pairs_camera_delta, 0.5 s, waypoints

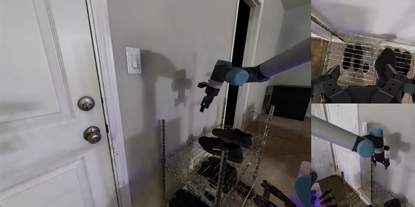R 316 36 768, -19 88 44, 66 -22 72, 85. Camera 466, -4 -96 -26

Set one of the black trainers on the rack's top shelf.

position x=+190 y=+197 z=+33 rotation rx=-18.3 ry=+7.4 rz=-4.4
